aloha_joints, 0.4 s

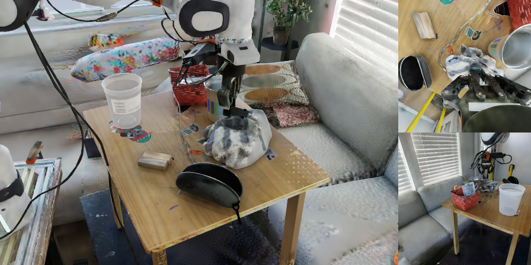R joints 4 15 -3 -96 1 111 35, 641 22 105, 0 1 -100, 55 83 0, 28. Camera 417 -823 647, 13 80 -58, 99 -16 0
[0.077, 0.265, -0.052, -1.667, 0.017, 1.943, 0.611, 0.32]

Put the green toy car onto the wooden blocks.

[0.078, 0.273, -0.052, -1.644, 0.014, 1.928, 0.609, 0.09]
